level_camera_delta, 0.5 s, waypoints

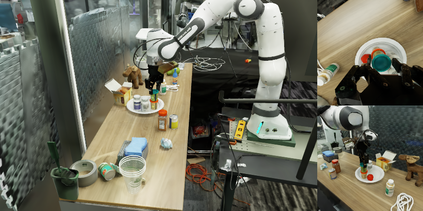R -22 658 1373, -1 100 -1, -60 -1 -80, 57. Camera 769, 0 48 88, 100 0 0

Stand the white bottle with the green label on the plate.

R505475510500501500515
